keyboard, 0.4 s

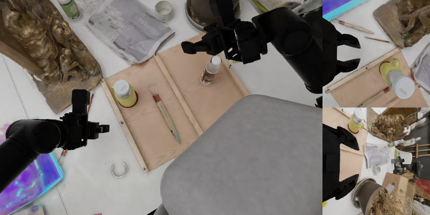R 110 645 432, -43 70 57, 80 0 60, 92. L -246 823 136, 4 97 23, 100 -3 -5, 40. Camera 898, 0 97 26, 100 0 0

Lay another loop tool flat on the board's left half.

L> a45 s11 i2 e5 x1
